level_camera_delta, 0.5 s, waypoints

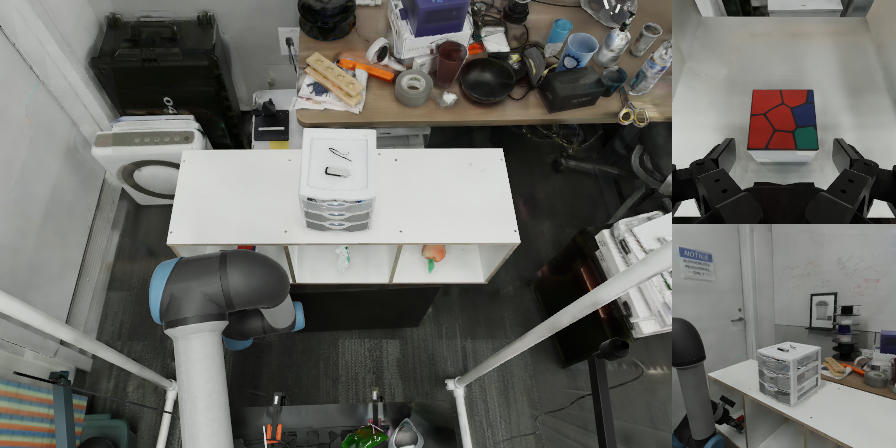R -292 1372 554, 0 77 64, 100 0 0, 85. Camera 1116, -1 89 45, 100 1 0

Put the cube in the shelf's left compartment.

R499476480501500500501
